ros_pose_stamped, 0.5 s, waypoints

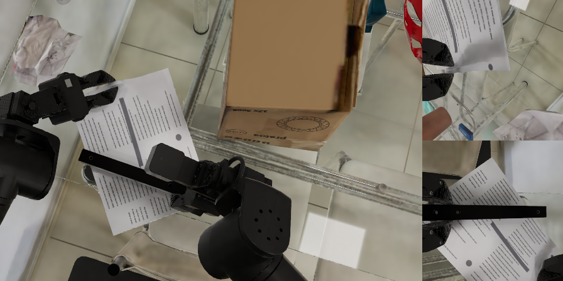R 365 20 46, 1 44 -90, 100 -4 0, 25. L 527 215 40, 59 -30 -75, 75 55 37, 9. Camera 235 -85 1010, 24 7 -97, 29 -96 0
right_pose: {position: {x: 0.3648, y: 0.0203, z: 0.0462}, orientation: {x: -0.701, y: -0.676, z: -0.161, w: 0.158}}
right_gripper: {position: 0.0251}
left_pose: {position: {x: 0.5268, y: 0.2148, z: 0.0405}, orientation: {x: 0.475, y: 0.806, z: 0.023, w: 0.353}}
left_gripper: {position: 0.0091}

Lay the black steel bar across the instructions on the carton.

right_pose: {position: {x: 0.3678, y: 0.0076, z: 0.0683}, orientation: {x: -0.700, y: -0.677, z: -0.166, w: 0.154}}
right_gripper: {position: 0.0000}
left_pose: {position: {x: 0.5285, y: 0.2149, z: 0.0562}, orientation: {x: 0.481, y: 0.793, z: 0.057, w: 0.370}}
left_gripper: {position: 0.0000}
